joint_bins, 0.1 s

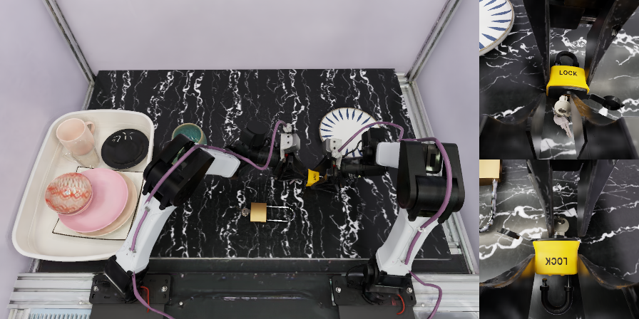R joints -4 108 52 -28 -66 -82, 313 -188 38, 11 91 -41, 99 -13 -1, 47. L joints -41 136 79 36 54 11, 330 -151 48, -11 -97 -21, -99 9 10, 31. Camera -176 11 962, 51 2 -86, 1 -100 -2

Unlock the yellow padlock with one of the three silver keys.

128 128 128 128 128 128 10 128 128 128 128 128 128 89
